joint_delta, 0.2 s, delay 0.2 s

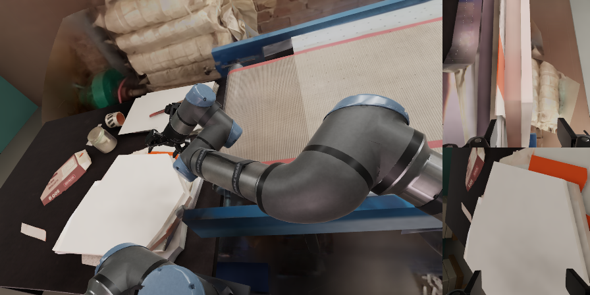R joints -25 -160 -39 -27 122 54, 417 604 284, -23 76 -61, 30 -55 -78, 88. L joints 79 -150 -148 -61 47 89, 68 615 125, 85 53 -2, 1 1 100, 65. Camera -7 5 899, 53 44 -73, 26 -90 -35

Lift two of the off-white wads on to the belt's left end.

R501497501502499501500 L434488493521428498501
